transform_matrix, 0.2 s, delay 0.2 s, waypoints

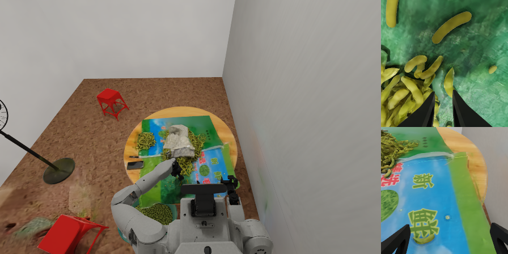R 441 -261 127, 92 -3 -39, -2 -100 4, 90. L 511 166 38, -8 -5 -100, -55 83 0, 20. Camera -52 54 1370, 64 -1 -76, -3 -100 0
right matrix: 0.388 -0.018 0.921 0.441 0.027 -0.999 -0.031 -0.261 0.921 0.037 -0.388 0.127; gripper: 0.090
left matrix: -0.831 -0.552 -0.075 0.511 -0.549 0.834 -0.054 0.166 0.093 -0.004 -0.996 0.038; gripper: 0.020

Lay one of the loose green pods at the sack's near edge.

left matrix: -0.830 -0.553 -0.071 0.506 -0.550 0.833 -0.059 0.168 0.092 -0.010 -0.996 0.027
